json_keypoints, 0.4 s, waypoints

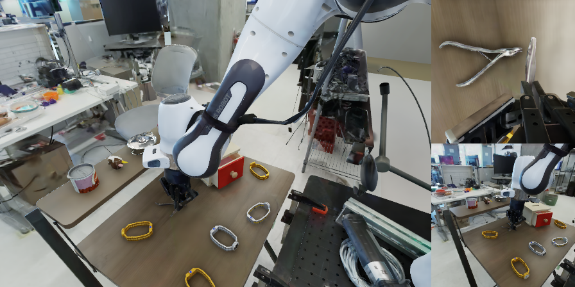R 624 55 48, 4 6 -100, -100 8 -4, 8. Camera 272 421 611, 43 -71 -56, -86 -52 0
{"arm": {"points": [618.8, 47.8, 167.5, 638.2, 53.3, 48.3, 609.8, 55.7, 47.2]}}

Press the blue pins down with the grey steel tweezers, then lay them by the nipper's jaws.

{"arm": {"points": [611.2, 33.0, 175.8, 620.3, 36.8, 55.7, 600.0, 34.8, 55.9]}}
